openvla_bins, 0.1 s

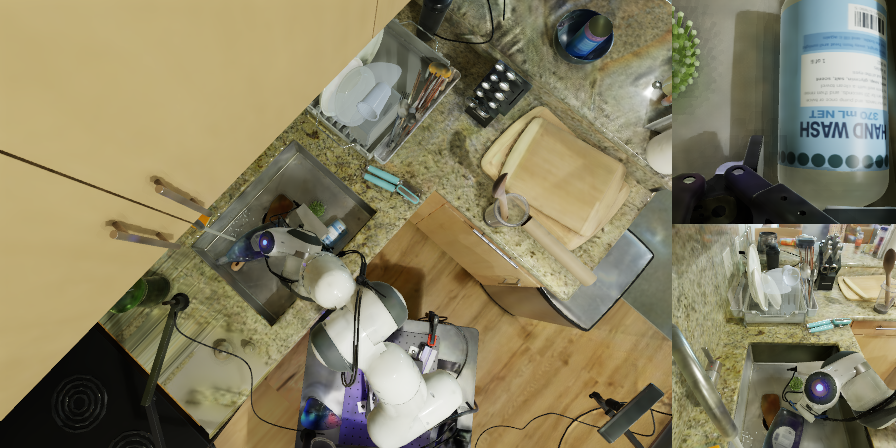R -42 59 1462, 47 2 88, 63 69 -35, 88. Camera 1504, -1 -13 -99

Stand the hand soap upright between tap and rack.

129 128 130 128 128 128 254
